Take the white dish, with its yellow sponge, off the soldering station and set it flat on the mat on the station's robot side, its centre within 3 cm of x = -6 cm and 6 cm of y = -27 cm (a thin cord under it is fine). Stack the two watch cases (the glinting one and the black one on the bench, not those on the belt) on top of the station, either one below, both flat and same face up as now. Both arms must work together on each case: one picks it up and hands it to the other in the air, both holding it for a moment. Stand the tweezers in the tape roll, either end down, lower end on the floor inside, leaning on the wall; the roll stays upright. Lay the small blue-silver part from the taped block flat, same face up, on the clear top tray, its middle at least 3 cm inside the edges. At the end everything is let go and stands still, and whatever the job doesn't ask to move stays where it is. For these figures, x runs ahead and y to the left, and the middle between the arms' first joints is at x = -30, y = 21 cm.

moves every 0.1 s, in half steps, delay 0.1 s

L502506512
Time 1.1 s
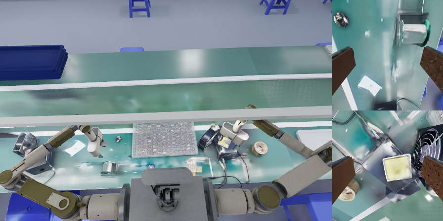C557 R603790376501600498423502563084 L401795368499600501502501400084

L509522541
L517546577499500498500
L524568599
L534586611499500496500
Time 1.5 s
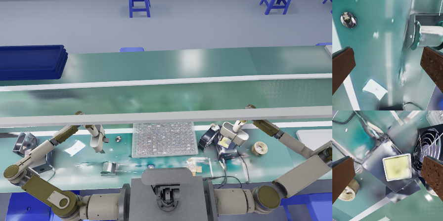C557 R603790376501600499423502563084 L402802380499600501503501400084

L540600609
L542604596498500501500
L542598577
L539580555
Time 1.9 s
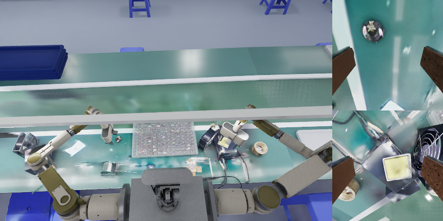C557 R603790376501600499423502563084 L408823402500600501504501400084

L526548529
L514518510
L505502503
L504498501
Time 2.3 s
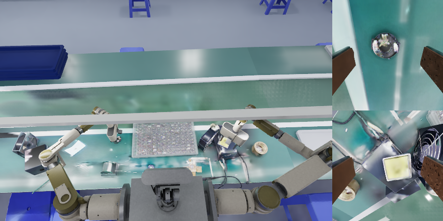C557 R603790376501600499423502563084 L412832407499600500504500400084

L504498501
hold
R500506506498498501500
R501522521491492505500
R502540537484484509500
R505556547483482512500
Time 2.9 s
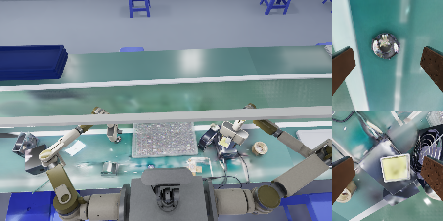C557 R603793379499600494419502559084 L412832407500600500504500400084

R504562545483484514500
R504556537485486513500
R503538522490492509500
R501516508
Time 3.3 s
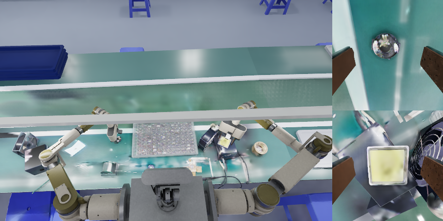C557 R604804388491598483413500549084 L412832407500600500503500400084

hold
hold
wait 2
R500510500 L503512501500500500495
R498520501 L503524503500500500495
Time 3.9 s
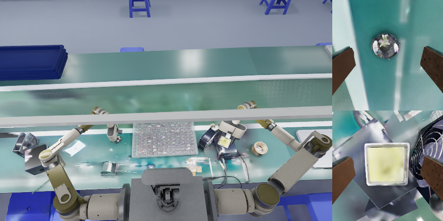C557 R604806388490598482413500549084 L412832408500600500503500400082

R498524501 L504528505498500501493
R500518500 L501520504498500501493
R500518500 L503520501500500500493
R500520500 L500526500500500500493
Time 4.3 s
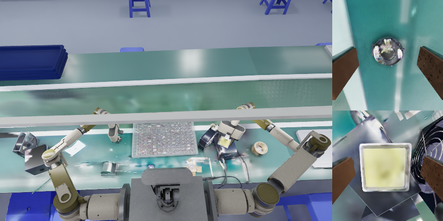C557 R604810388490598482413500549084 L413836408500600500503500400074

R499524498 L500530500500500500493
R500516500 L500520500500500500493
R500506500500498500495 L501508497500500500493
R500502500500498500495 L500502500500500500493
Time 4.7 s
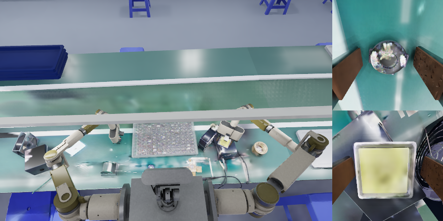C557 R604813388490598482413500549082 L413841408500600500503500400064

R502500499500500500493 L500500500500500500493
R500500500500500500493 L500500500500500500493
R500500500500500500493 L500500500500500500493
R500500500500500500493 L500500500500500500493
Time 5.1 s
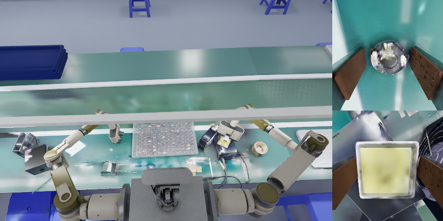C557 R604814388490598482412500548072 L413841409500600500503500400053

R500500500500500500493 L500500500500500500493
R500500500500500500495 L500500500500500500493
R500500500500500500495 L500500500500500500493
R500500500500500500506 L500500500500500500493
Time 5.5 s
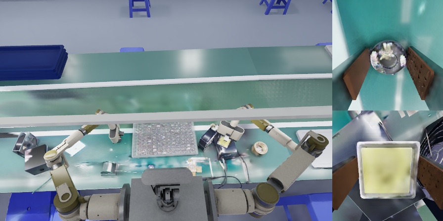C557 R604814388490598482412500548071 L413841409500600500503500400045

L500500500500500500493
L500500500500500500495
L500500500500500500495
R500494500 L500488500500500500506
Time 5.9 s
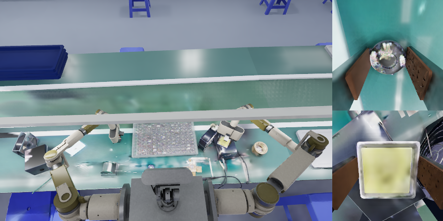C557 R604814388490598482412500548071 L413841409500600500503500400044

R500488500 L500478500
R500488500 L501476502
R500494500 L500486500
R500494500 L500488500
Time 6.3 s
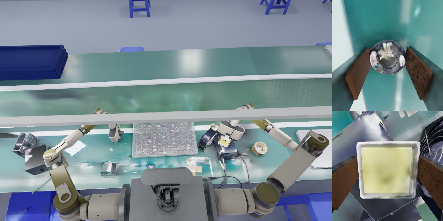C557 R604812389490598482412500548071 L413838409500600500503500400044

R500492500 L498484501
R500492500 L500482500
R500492500 L500482500
R500494500 L500484500
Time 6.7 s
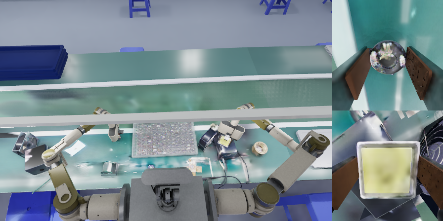C557 R604811389490598482412500548071 L413834409500600500503500400044

R500494500 L499488503
R500494500 L501488502
R501496502 L500490500
R501496502 L500490500
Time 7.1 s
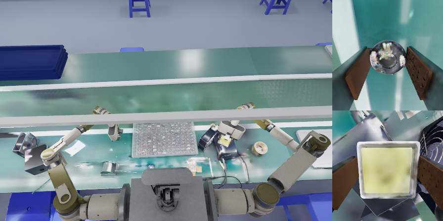C557 R604809389490598482412500548071 L413832409500600500503500400044

L500492500
R500496500 L500494500
L500494500
R500496500 L498494501
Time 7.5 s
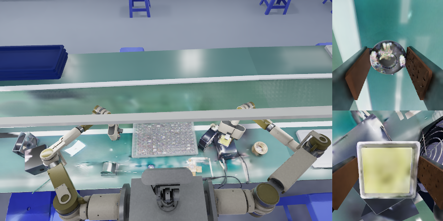C557 R604809389490598482412500548071 L413830409500600500503500400044

L500494500
R500498500 L500494500
R500498500 L500494500
R500496500 L500496500
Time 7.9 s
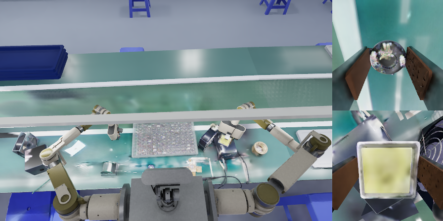C557 R604808389490598482412500548071 L413829409500600500503500400044

L500496500
L500496500
R500498500 L500494500
R500496500 L500494500
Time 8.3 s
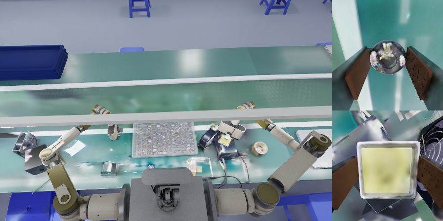C557 R604808389490598482412500548071 L413828409500600500503500400044

L498496501
R500498500 L500496500
R500498500 L500494500
L500496500
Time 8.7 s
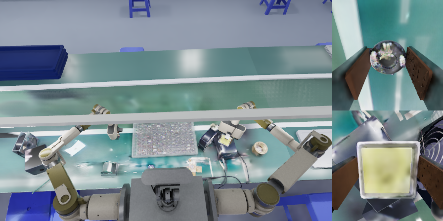C557 R604807389490598482412500548071 L413827409500600500503500400044

hold
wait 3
R505500490
R512500479
R515500476
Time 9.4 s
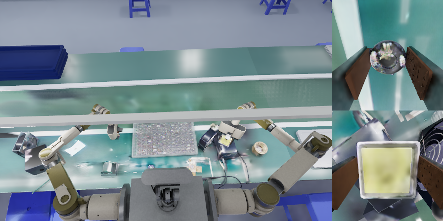C557 R605807387490598482412500548071 L413827409500600500503500400044

R512500479
R512502479
R514502479
R515500476
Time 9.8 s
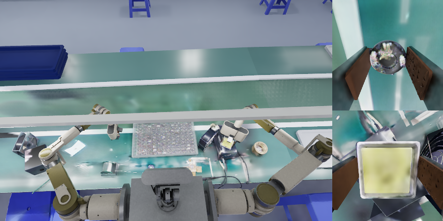C557 R607807383490598482412500548071 L413827409500600500503500400044

R517500474
R517502475
R515502476
R513502477
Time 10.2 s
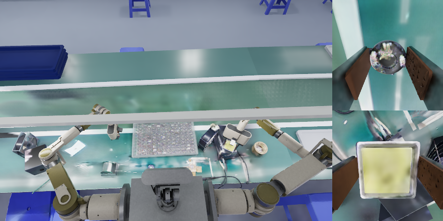C557 R610807377490598482412500548071 L413827409500600500503500400044

R514502479
R513502477
R515500474
R515500476
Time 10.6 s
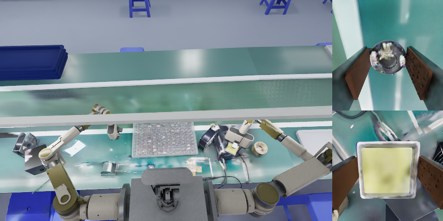C557 R613807373490598482412500548071 L413827409500600500503500400044

R515502476
R515502474
R517502474
R511500484
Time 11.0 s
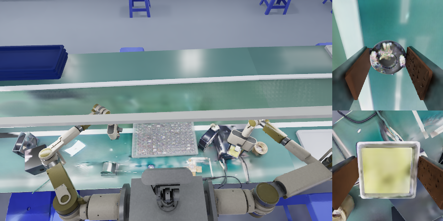C557 R617808367490598482412500548071 L413827409500600500503500400044

R510502484
R512502479
R515502476
R515502476
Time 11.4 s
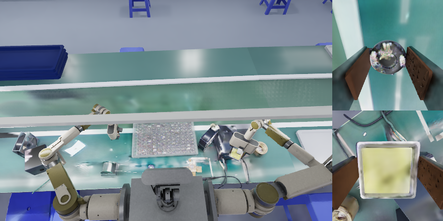C557 R619808363490598482412500548071 L413827409500600500503500400044

R515502474
R515502474
R515502476
R511502484
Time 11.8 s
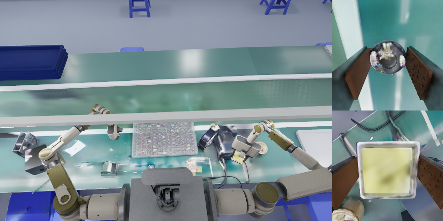C557 R622808358490598482412500548071 L413827409500600500503500400044

R510506484
R511512482
R513514477
R513514477
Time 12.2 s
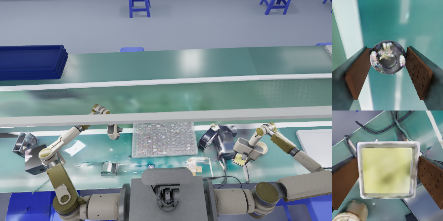C557 R624810354490598482412500548071 L413827409500600500503500400044

R513514477
R513514477
R513512477
R508508487
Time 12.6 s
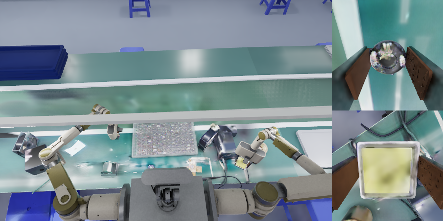C557 R626813350490598482412500548071 L413827409500600500503500400044

R506514492
R504522492
R505526490
R505528490
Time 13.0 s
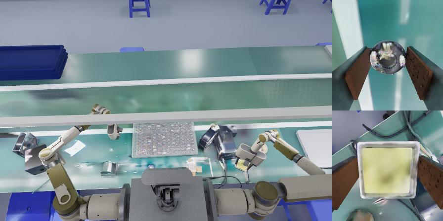C557 R627816348490598482412500548071 L413827409500600500503500400044

R506528487
R506526487
R505526490
R503516495
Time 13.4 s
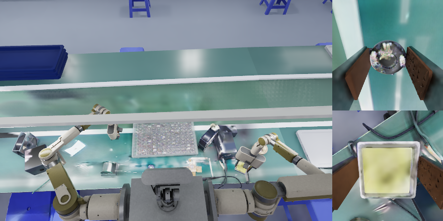C557 R628822346490598482412500548071 L413827409500600500503500400044

R501518497
R501524497
R501528497
R499528498
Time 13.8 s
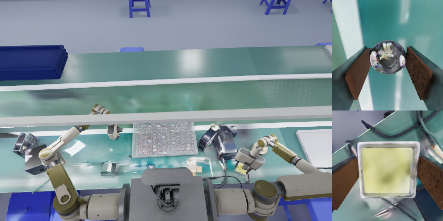C557 R629827345490598482412500548071 L413827409500600500503500400044

R499530498
R499530498
R501526497
R499524498
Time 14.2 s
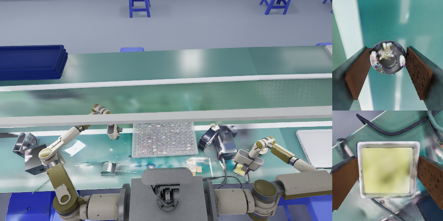C557 R629832345490598482412500548071 L413827409500600500503500400044

R499528498
R499528498
R499524498
R499512498500500500514
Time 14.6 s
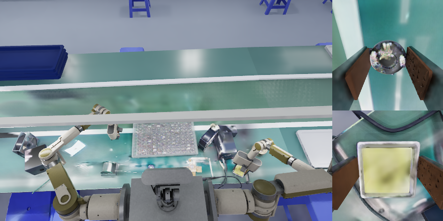C557 R629838345490598482412500548071 L413827409500600500503500400044

R499502498500500500512
R500500500500500500505
hold
hold
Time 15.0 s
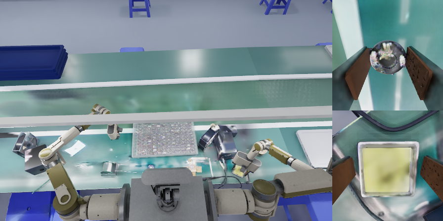C557 R629839345490598482412500548083 L413827409500600500503500400044

hold
R500488500
R500476500
R501472502
R501474502
R501474502
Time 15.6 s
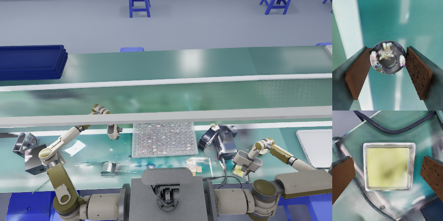C557 R629834345490598482412500548083 L413827409500600500503500400044

R501472502
R501472502
R501474502
R501486502
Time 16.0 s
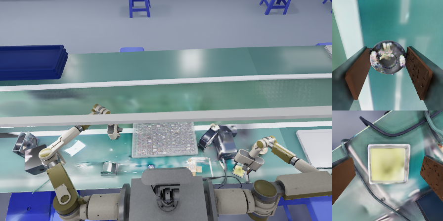C557 R629828345490598482412500548083 L413827409500600500503500400044

R501496502
hold
hold
L516500503500502500500
L559502508504514499500
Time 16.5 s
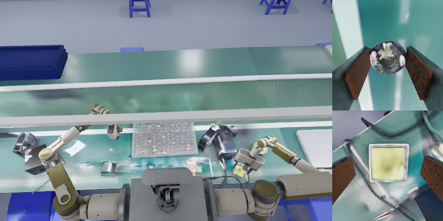C557 R629828345490598482412500548083 L413827409500600500503500400044

L619502511509530495500
L678498509513542494500
L726494497516552491500
L765486474517562488500
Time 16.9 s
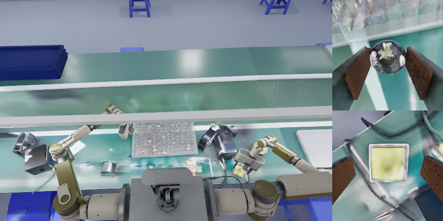C557 R629828345490598482412500548083 L441826411504600507480508402044

L790476447519568487500
L803464418522570484500
L802452387523570480500
L785444361521566481500
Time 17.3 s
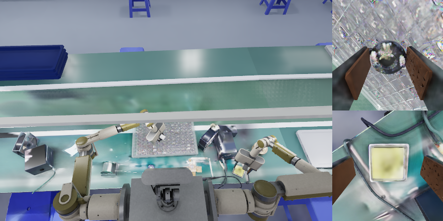C557 R629828345490598482412500548083 L509819396523596518434529430044

L756438343519562481500
L719436340519556481500
L673440353515546482500
L625452381510534486500
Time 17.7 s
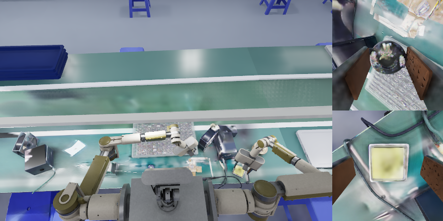C557 R629828345490598482412500548083 L556806364543589517418546466044

L569472429506520492500
L526490470503508497500
L504498494
hold
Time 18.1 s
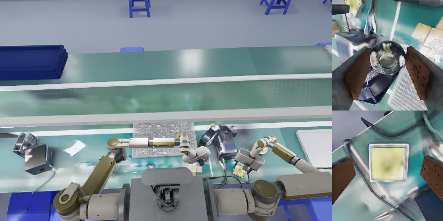C557 R629828345490598482412500548083 L565803356548587515417550475044

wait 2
R488498502499504503500
R459492503497512509500
R423480508494524519500
R392468512488534527500
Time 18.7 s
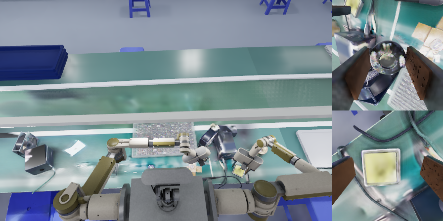C557 R620825346481596480418495557083 L565803356548587515417550475044

R371454517483542533500
R362440522478546535500
R361426525472546537500
R370418528471544535500
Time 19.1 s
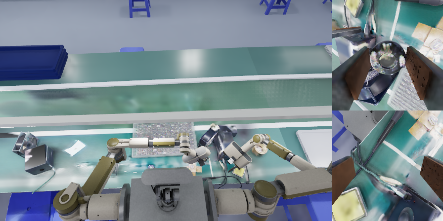C557 R595815349454586478441489580083 L565803356548587515417550475044

R387418528471540533500
R408426526471532528500
R433442522477524520500
R464466512487512511500
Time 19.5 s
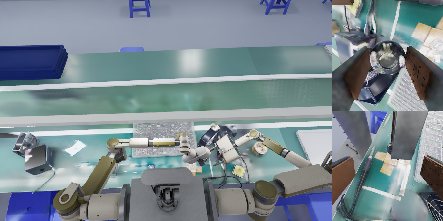C557 R573799355430568478467497594083 L565803356548587515417550475044

R487488504495504504500
hold
hold
hold
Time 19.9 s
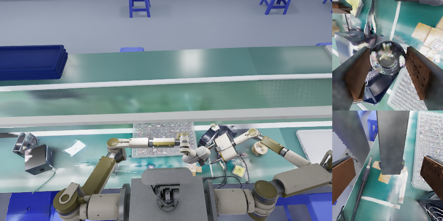C557 R570796356427565478471500596083 L565803356548587515417550475044

hold
R492504501500500500495
R485508501500500500495
R485508499500500500493
R485508499500500500493
R487506500500500500493
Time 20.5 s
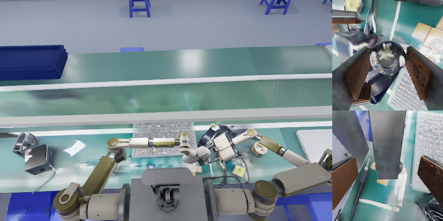C557 R567797357427565478471500596074 L565803356548587515417550475044

R490506501500500500493
R492504501500500500493
R491504499500500500493
R493506498500500500493
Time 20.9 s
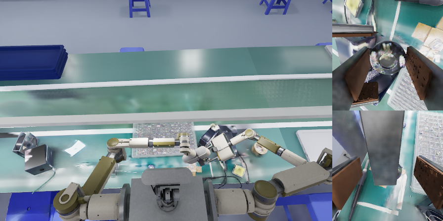C557 R565798357427565479471499596063 L565803356548587515417550475044

R493506498500500500493
R493506498500500500495
R495504497
R495504497
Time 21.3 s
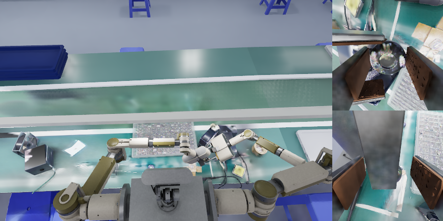C557 R564799357427565479471499596056 L565803356548587515417550475044

R496504499
R496504499
R496502499
R496502499
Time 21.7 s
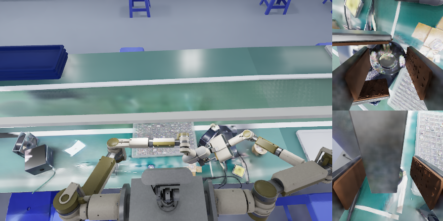C557 R563800356427565478471499596056 L565803356548587515417550475044

R497504499
R497504499
R496502499
R496504499
